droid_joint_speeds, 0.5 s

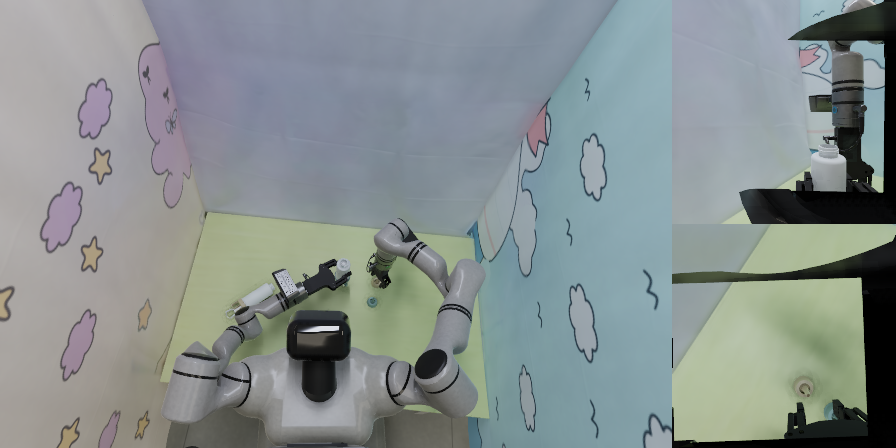R joints 56 91 -128 -67 -112 -82 -78, 364 -183 79, 0 0 -100, -87 -50 0, 42. L joints -16 -123 118 44 -152 -52 145, 370 -66 154, 50 -87 0, -87 -50 -1, 42. Camera -95 -13 1316, 47 -2 -88, -1 -100 2

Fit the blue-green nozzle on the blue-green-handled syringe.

[-0.14, -0.03, -0.05, -0.48, -0.09, -0.07, 0.36, 0.32, 0.00, 0.00, 0.00, 0.00, 0.00, 0.00, 0.00, 1.00]
